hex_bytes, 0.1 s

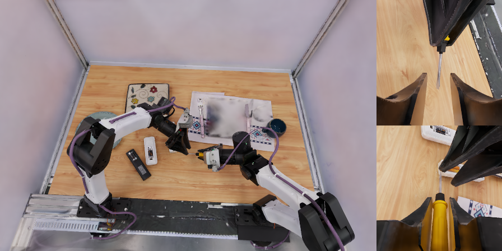R 61 819 307, -93 35 13, -6 -50 86, 17. L 8 825 334, 82 37 -43, -30 -37 -88, 30. Camera 937, 1 88 47, 100 -1 0

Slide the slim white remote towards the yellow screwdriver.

8017FE7D07E97AE868FFF7FF7D07C687E7DE75BA3F
